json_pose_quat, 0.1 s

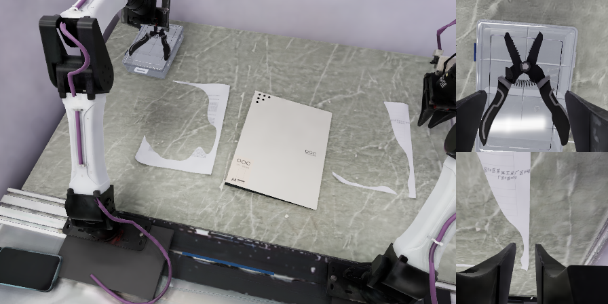R 425 -418 78, 5 1 -100, 0 -100 -1, 23. L 594 380 104, 65 3 -76, 4 -100 0, 88. Camera -107 -7 717, 46 10 -88, 21 -98 0
{"right": {"position": [0.425, -0.418, 0.078], "rotation": [0.004, -1.000, 0.002, -0.027], "gripper": 0.023}, "left": {"position": [0.594, 0.380, 0.104], "rotation": [0.006, -0.939, -0.021, -0.344], "gripper": 0.088}}

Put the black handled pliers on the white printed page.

{"right": {"position": [0.426, -0.417, 0.078], "gripper": 0.024}, "left": {"position": [0.595, 0.381, 0.104], "rotation": [0.006, -0.937, -0.020, -0.350], "gripper": 0.089}}
